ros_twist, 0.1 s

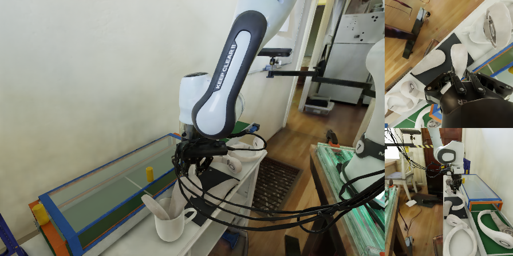R 504 95 93, 3 0 -100, 84 54 3, 30. Camera 318 571 514, 33 -85 -42, -93 -36 0

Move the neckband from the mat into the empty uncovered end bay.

twist: {linear: {x: 0.012, y: -0.094, z: 0.170}, angular: {x: -0.01, y: 0.03, z: 0.02}}
gripper: {position: 0.000}
